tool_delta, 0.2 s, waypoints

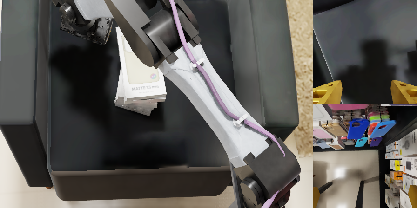R 568 619 -216, 47 88 4, 8 1 -100, 93. L -60 1125 658, 6 92 38, 96 5 -28, 48. Camera 1236, 8 92 39, 100 -8 0

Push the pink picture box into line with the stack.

L481523517497499500501
